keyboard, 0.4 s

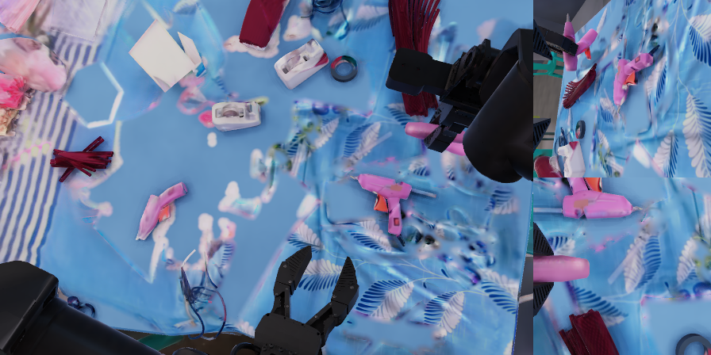R 116 740 255, -18 98 4, 34 3 94, 25. L -68 640 34, 31 55 78, -95 11 30, 55. Camera 852, -24 94 25, 97 24 0

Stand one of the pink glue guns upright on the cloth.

R> d9 f23 w9 k1 q1 l4 x11
